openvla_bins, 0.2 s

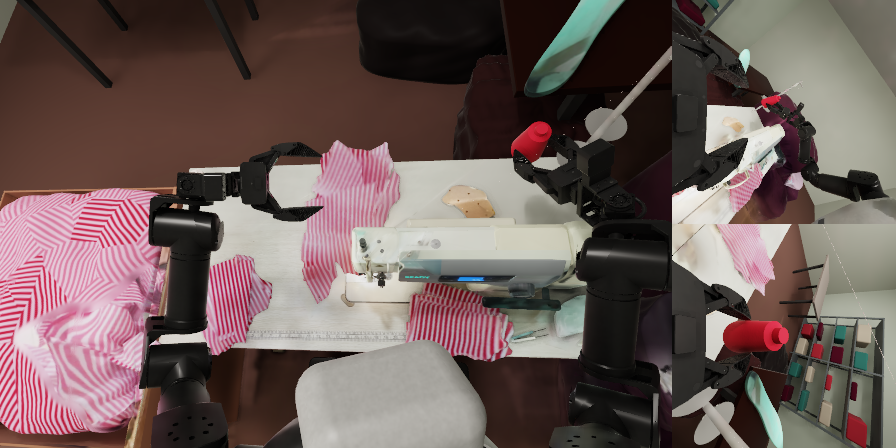R 430 -175 865, -23 -66 72, 89 -45 -12, 62. L -18 -82 763, 100 -2 6, 1 99 15, 92. Camera 1072, -13 -34 -93

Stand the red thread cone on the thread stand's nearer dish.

165 127 130 122 132 169 59 128 128 127 128 128 128 255
